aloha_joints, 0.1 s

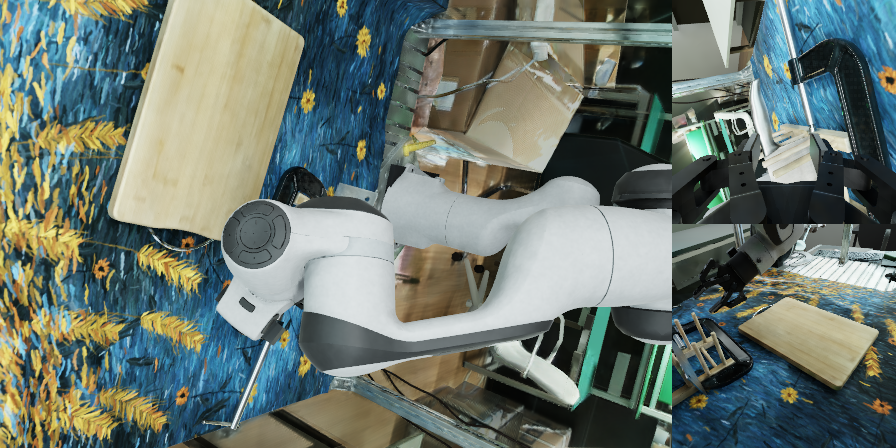R joints -14 41 20 -104 17 86 -98, 403 136 110, -81 38 -45, 31 -37 -88, 45. Camera 1067 -76 634, -81 11 -58, -59 -20 78
[-0.251, 0.707, 0.342, -1.815, 0.293, 1.501, -1.715, 0.53]

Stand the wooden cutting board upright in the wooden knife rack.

[-0.243, 0.499, 0.304, -1.990, 0.345, 1.734, -1.512, 0.53]
